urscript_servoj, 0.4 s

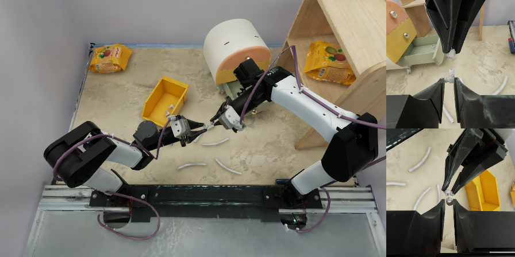R joints 33 88 74 -61 -53 -111, 209 -29 195, -32 75 -58, 58 63 51, 13. L joints -42 85 12 76 29 8, 211 10 150, 33 -94 5, -93 -33 -17, 18. Camera -168 31 879, 46 1 -89, 1 -100 -1
servoj([0.5809, 1.5296, 1.2888, -1.0714, -0.9318, -1.9377]) # right
rq_move(217) # right
servoj([-0.7285, 1.4756, 0.2096, 1.3336, 0.4976, 0.1416]) # left
rq_move(202) # left

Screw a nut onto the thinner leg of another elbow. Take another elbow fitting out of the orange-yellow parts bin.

servoj([0.6052, 1.5446, 1.2555, -1.0011, -0.9214, -1.8982]) # right
rq_move(255) # right
servoj([-0.7285, 1.4756, 0.2097, 1.3323, 0.4976, 0.1416]) # left
rq_move(255) # left
